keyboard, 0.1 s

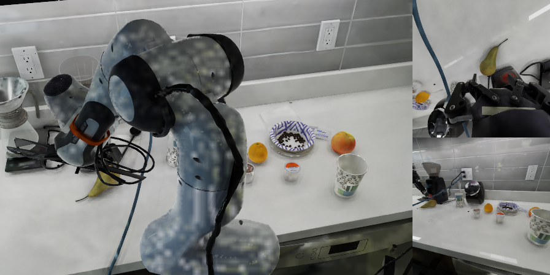R -305 856 880, 8 96 27, -96 0 28, 88. Camera 962, 0 65 76, 100 0 0

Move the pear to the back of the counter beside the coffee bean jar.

> d1 f14 w2 i1 q1
